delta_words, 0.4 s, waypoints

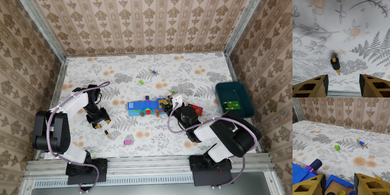R 86 807 447, -51 16 84, 86 2 52, 35. L -249 877 338, 22 96 -20, 88 -11 45, 38. Camera 939, -2 87 49, 100 2 0

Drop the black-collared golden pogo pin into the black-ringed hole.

R right 0 open 1 L left 3 down 9 near 18 tipnear 9 ccw 5 tipleft 1 open 1
